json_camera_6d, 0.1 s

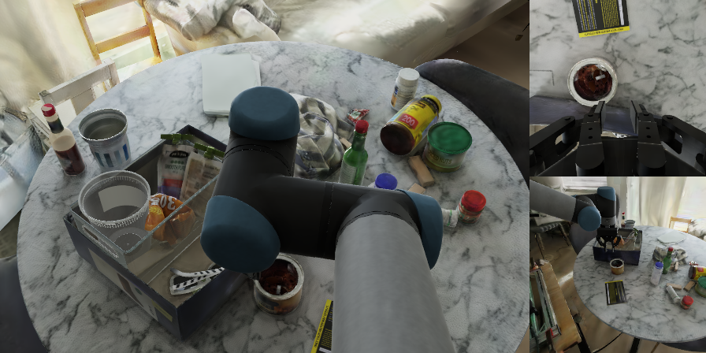R -7 126 746, -3 67 74, -47 65 -60, 30. Camera 806, 0 -65 -76
{"arm": {"position": [-0.007, 0.126, 0.746], "rotation": [0.884, 0.361, -0.297, -0.467, 0.646, -0.604], "gripper": 0.030}}

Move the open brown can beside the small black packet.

{"arm": {"position": [0.000, 0.131, 0.742], "rotation": [0.861, 0.384, -0.334, -0.509, 0.653, -0.561], "gripper": 0.030}}
